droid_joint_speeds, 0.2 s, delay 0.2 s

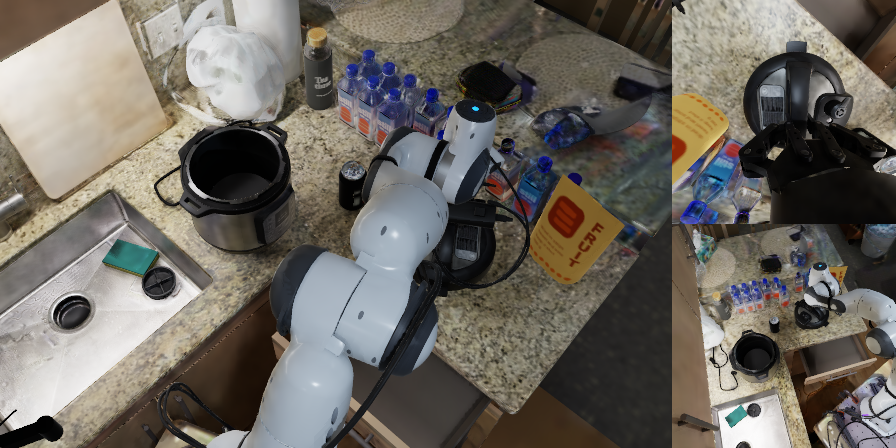R joints -17 25 7 -97 -2 122 -16, 653 -124 276, -1 -1 -100, -14 99 -1, 30. Camera -153 -152 1422, 53 18 -83, 31 -95 -1

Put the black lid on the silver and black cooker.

[0.11, -0.39, 0.11, -0.11, 0.04, -0.28, 0.22, 1.00]
